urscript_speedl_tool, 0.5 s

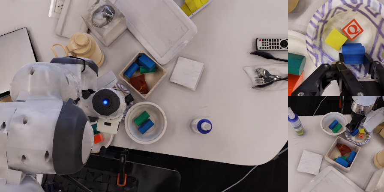R -98 1135 45, -1 100 0, 85 1 53, 39. Camera 1177, 0 100 8, 100 0 0

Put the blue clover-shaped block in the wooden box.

speedl(in_tool([-0.017, -0.005, -0.054, 0.00, 0.00, 0.00]), a=5)
rq_move(255)
